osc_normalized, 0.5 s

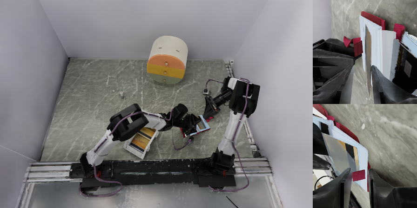R 289 -304 19, -26 75 -61, 19 -58 -79, 23. L 244 -250 33, -7 -90 -43, -16 43 -89, 21. Camera -175 35 938, 51 -5 -86, -3 -100 4

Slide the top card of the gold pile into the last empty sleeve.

[0.000, 0.000, 0.000, 0.000, 0.000, 0.000, 0.48, 0.008, -0.005, -0.032, 0.255, 0.032, 0.097, 0.48]
